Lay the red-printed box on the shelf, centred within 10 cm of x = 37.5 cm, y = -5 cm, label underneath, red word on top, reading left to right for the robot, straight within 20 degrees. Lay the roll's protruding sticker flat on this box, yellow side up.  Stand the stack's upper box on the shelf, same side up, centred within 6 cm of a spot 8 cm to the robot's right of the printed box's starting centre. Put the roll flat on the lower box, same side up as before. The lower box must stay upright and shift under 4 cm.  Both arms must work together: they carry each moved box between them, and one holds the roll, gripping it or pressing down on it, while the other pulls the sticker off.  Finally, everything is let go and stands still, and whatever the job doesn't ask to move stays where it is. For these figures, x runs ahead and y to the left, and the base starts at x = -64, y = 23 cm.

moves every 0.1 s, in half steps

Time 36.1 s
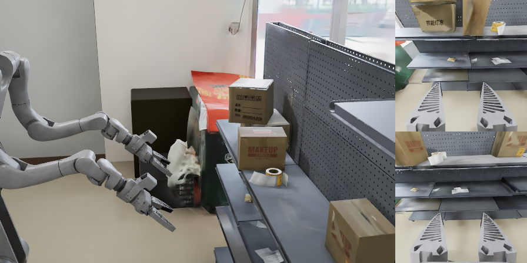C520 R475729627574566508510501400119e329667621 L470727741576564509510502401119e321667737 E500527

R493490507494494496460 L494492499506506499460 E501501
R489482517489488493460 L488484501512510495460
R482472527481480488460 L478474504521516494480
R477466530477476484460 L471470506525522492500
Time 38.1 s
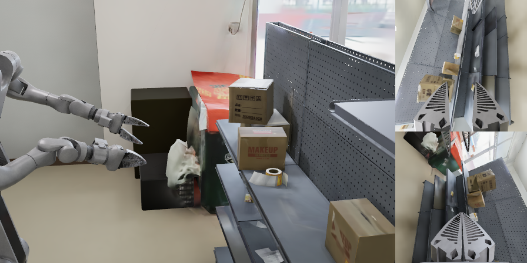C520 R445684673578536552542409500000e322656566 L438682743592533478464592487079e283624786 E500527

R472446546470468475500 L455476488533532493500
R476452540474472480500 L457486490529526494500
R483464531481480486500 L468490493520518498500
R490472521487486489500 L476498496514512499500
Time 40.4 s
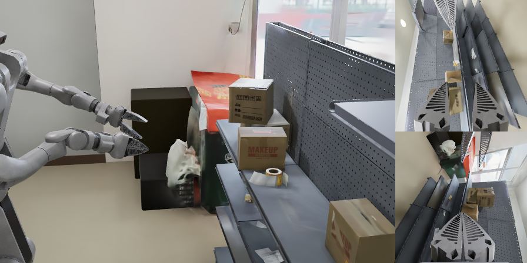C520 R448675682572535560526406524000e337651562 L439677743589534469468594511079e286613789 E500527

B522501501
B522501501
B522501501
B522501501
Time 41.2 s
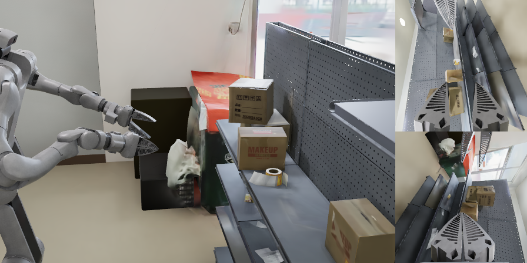C520 R458675683572535560526406524000e348651563 L449677744589534469468594511079e296613790 E500527

B522502501
B522502501
B522502501
B522502501
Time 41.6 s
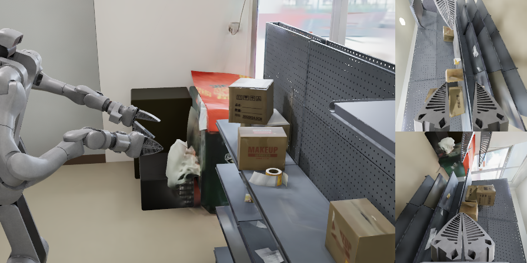C520 R463675684572535560526406524000e353651563 L453677745589534469468594511079e301613791 E500527

B522502500
B522502500
B522502501
B522502501
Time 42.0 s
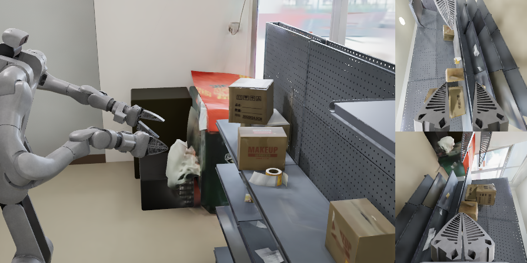C520 R468675685572535560526406524000e358651564 L458677745589534469468594511079e306613791 E500527

B522502501
B522502501
B522502501
B522502501
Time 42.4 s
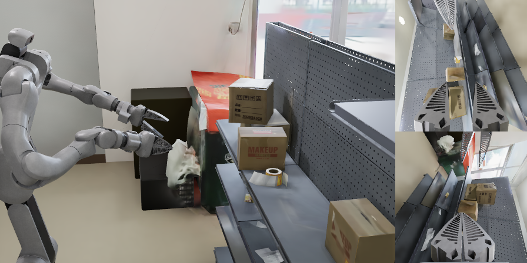C520 R473675685571535560526406524000e363651564 L463677746589534469468594511079e310613792 E500527

B522502501
B522502501
B522502501
B522502501
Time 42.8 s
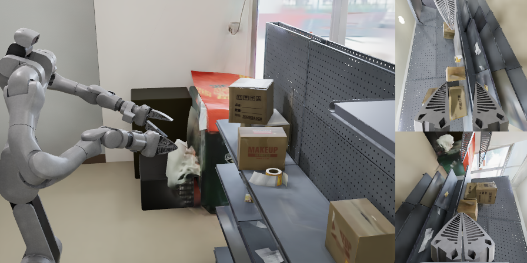C520 R478675686571535561526406524000e368651565 L468677747589534469468594511079e315613792 E500527

B522502501
B522502501
B522502501
B522502501
